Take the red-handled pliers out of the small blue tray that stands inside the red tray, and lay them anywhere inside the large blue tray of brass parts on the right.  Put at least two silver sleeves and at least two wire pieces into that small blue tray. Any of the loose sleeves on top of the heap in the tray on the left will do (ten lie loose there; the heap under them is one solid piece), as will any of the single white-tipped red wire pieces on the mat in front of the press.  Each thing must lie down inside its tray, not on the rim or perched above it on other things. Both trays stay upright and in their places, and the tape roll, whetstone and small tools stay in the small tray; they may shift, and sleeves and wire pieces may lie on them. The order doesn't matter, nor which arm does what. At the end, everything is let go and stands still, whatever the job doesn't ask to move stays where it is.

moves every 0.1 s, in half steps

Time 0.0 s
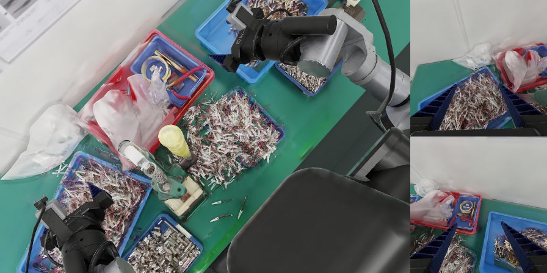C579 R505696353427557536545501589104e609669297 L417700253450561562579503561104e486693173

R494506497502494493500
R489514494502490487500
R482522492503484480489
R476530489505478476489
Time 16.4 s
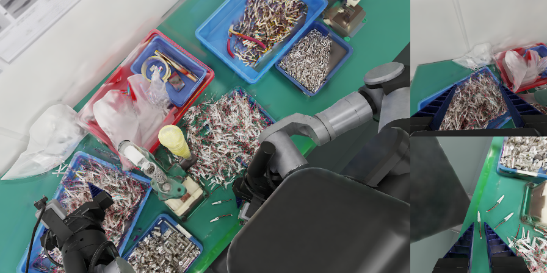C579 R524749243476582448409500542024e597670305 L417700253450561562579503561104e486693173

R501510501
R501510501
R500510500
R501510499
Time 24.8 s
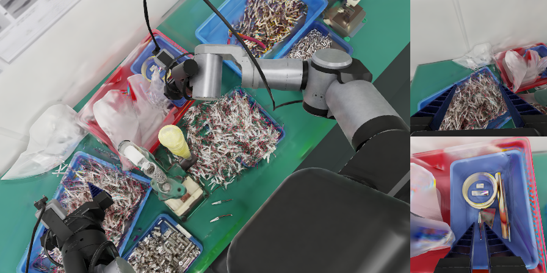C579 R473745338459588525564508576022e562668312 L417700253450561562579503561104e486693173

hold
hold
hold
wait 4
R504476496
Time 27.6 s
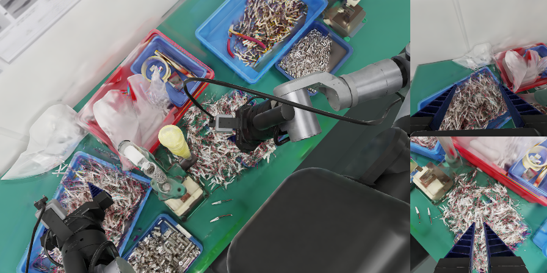C579 R514732295451587498497501600022e606654311 L417700253450561562579503561104e486693173

R525514430500474503500
R518514428498474504500
R515514428498474504500
R511514427498474504500
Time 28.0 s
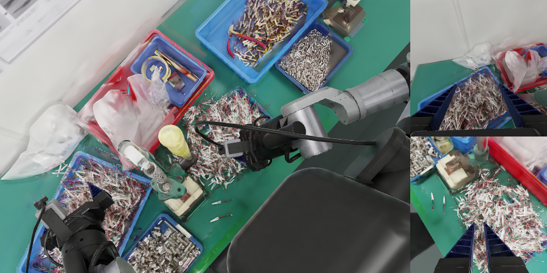C579 R517735281450586489478500597022e609656309 L417700253450561562579503561104e486693173

R508516427497474506500
R504518428496476504500
R499520429496478504500
R494518432497480506500
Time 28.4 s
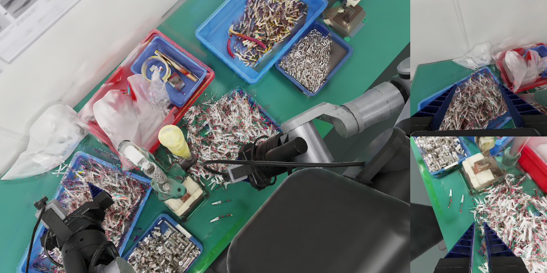C579 R517739267450584478461500592022e608661305 L417700253450561562579503561104e486693173

R491520435498484504500
R493512460499490501500e495530477
R493512469499494501500
R488514470499496501500
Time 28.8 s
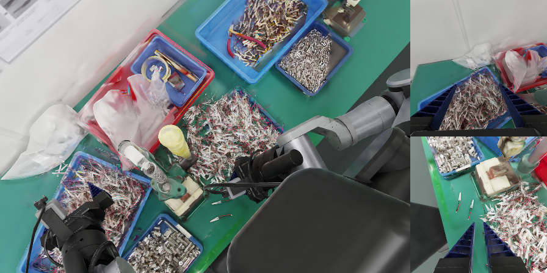C579 R515742258450582474455500589022e607667301 L417700253450561562579503561104e486693173

R491514464
R491510476500496500500
R492508480
R492508486
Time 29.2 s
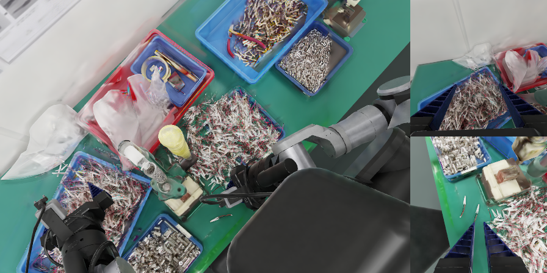C579 R513744253450582473453500588022e604672298 L417700253450561562579503561104e486693173

R492506486
R493506487
R495506489
R496506490
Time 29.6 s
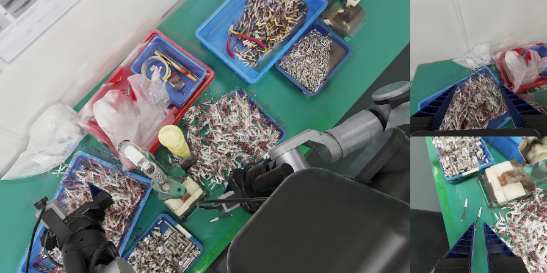C579 R511745251450582473453500588022e603674296 L417700253450561562579503561104e486693173

R495504489
R496502490
R499502496
hold
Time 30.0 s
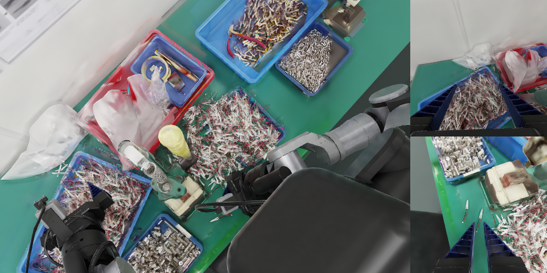C579 R511745250450582473453500588022e602675295 L417700253450561562579503561104e486693173

hold
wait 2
R496512498499502501500
R492526497500506503500
R494530497
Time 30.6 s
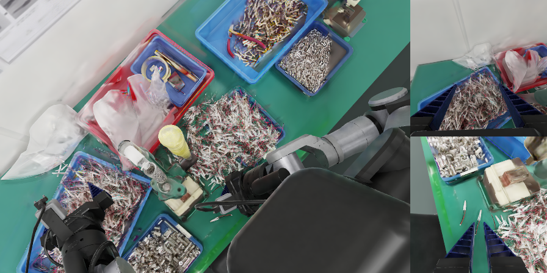C579 R509749250448582474455499589022e602676293 L417700253450561562579503561104e486693173

R497528494
R499518499
R500510500
R499504499500500500478
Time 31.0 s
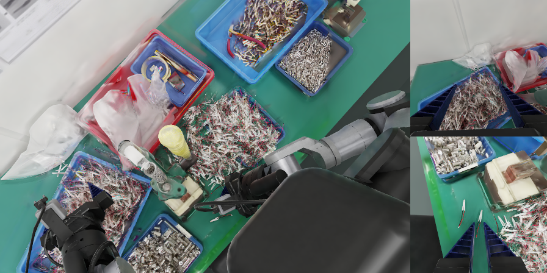C579 R509752249448582474455500589015e602677292 L417700253450561562579503561104e486693173

R499502499500500500478
R503502500500500500491
R503502500501500499495
R503502500501500499495
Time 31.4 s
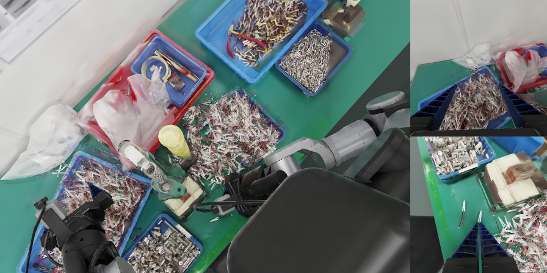C579 R509752249448582474455500589006e602677292 L417700253450561562579503561104e486693173

R503502500499500499495
R504488502
R505474506
R503466503
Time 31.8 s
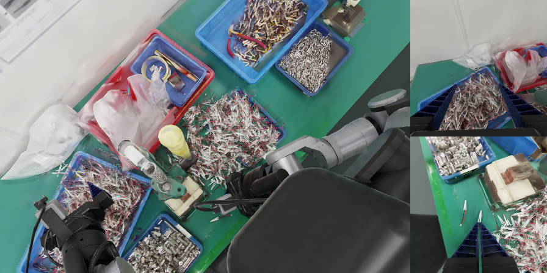C579 R510749249449582474455500589006e602677293 L417700253450561562579503561104e486693173

R503466503
R501480501
R499492501
hold
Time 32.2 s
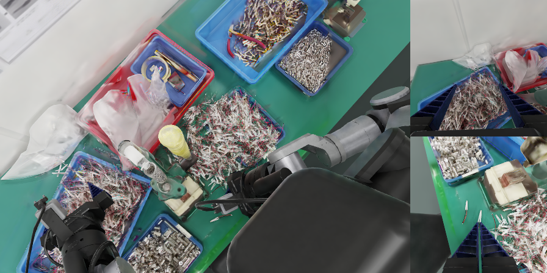C579 R510746250449582474455500589006e603675294 L417700253450561562579503561104e486693173

hold
R512490519
R524482535
R524476549501502499495
R522474553501504499495
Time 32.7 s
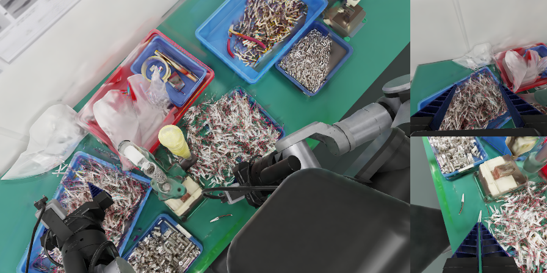C579 R515742257450583475456501590006e607668299 L417700253450561562579503561104e486693173

R515474560501510499495
R514476561502514496495
R505476564502516496495
R504478565502518496495
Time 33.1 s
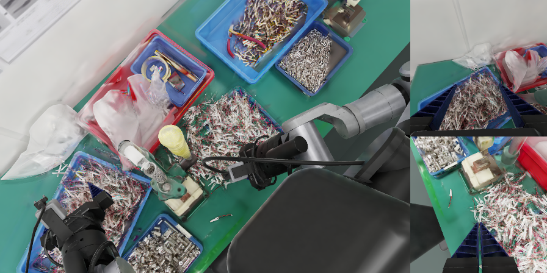C579 R518738270450584480466502594006e610660305 L417700253450561562579503561104e486693173

R498480568503522497495
R494482566502524496495
R492484565502524496495
R486484570503526497495
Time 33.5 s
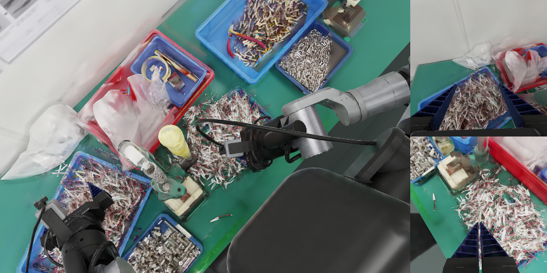C579 R517734284450586490483502599006e610656308 L417700253450561562579503561104e486693173

R482486566502526496495
R477486566502524496495
R471484563501522499495
R468486563500522500495e480514505
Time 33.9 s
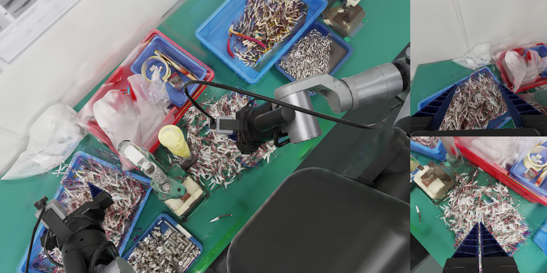C579 R512732297452587499501501600006e606656310 L417700253450561562579503561104e486693173

R466488560500522500495e474520505
R463488560499522499495
R457490557497520500495
R454490557499520501495
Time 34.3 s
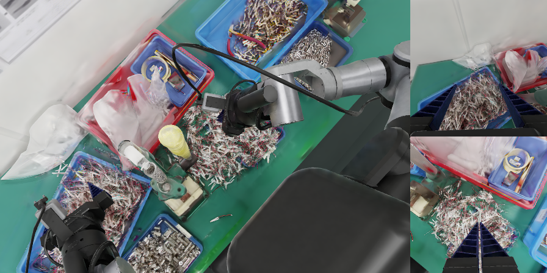C579 R505730309453588506516503599006e599660312 L417700253450561562579503561104e486693173

R456492552497520500495
R456492552497520500495
R454492554499518501495
R453492552499518501495
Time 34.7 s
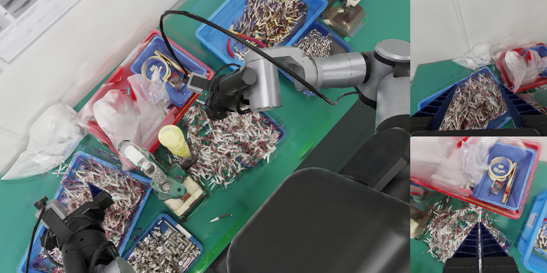C579 R496728320454588511530504595006e590662314 L417700253450561562579503561104e486693173

R455492551497520500495
R455490551497520500495
R453492552499518501495
R453494552497518503495
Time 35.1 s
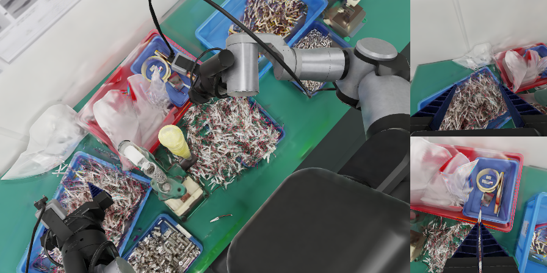C579 R486727331455588516543506590006e579664316 L417700253450561562579503561104e486693173

R455504548499518501495
R453512547499518501495
R461534531497512500495
R470548520499508501495
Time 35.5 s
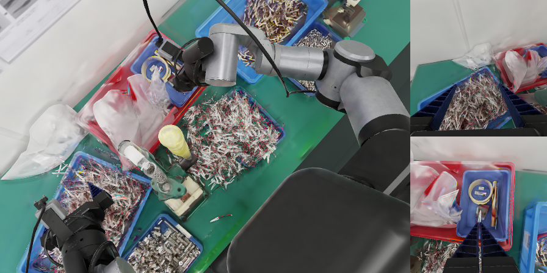C579 R478731339456588519552507585006e570666315 L417700253450561562579503561104e486693173

R484536507e479518484
R490530501
R490532501
R492534500
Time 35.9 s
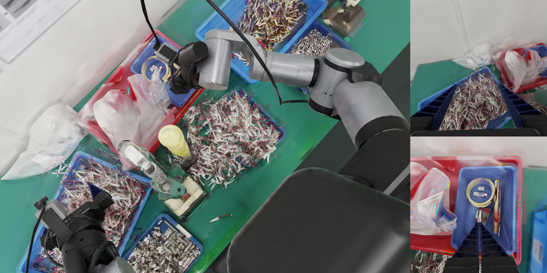C579 R475738340456588520553508584006e566669312 L417700253450561562579503561104e486693173

R493528498
R494516500
R496512498
R496512498
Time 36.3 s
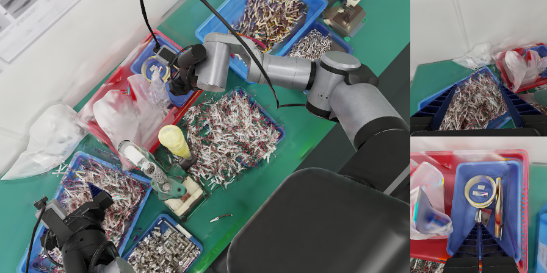C579 R475742340456588520553508584006e565670311 L417700253450561562579503561104e486693173

R496514498
R497514500
R497514497
R497512497
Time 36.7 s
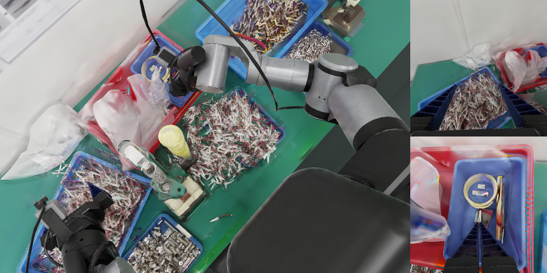C579 R474744340456588520553508584005e564670310 L417700253450561562579503561104e486693173

R497510497
R499506499500498500518
R499502499500498500518
R497500497500500500513
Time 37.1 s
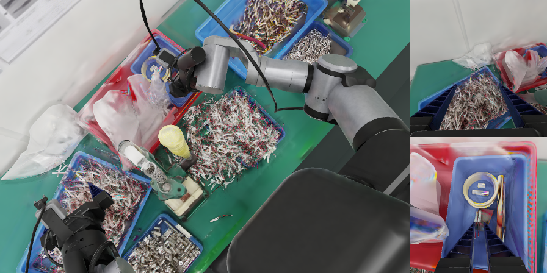C579 R474745340456588520553507585022e564670310 L417700253450561562579503561104e486693173

hold
hold
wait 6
R507476499
R513454496
